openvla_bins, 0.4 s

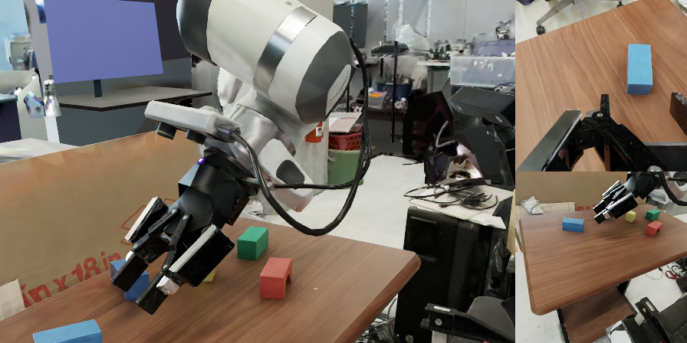R -124 122 576, -60 76 -27, -57 -17 80, 60. Camera 315, 0 -97 -24

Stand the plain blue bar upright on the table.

128 127 128 127 127 128 174
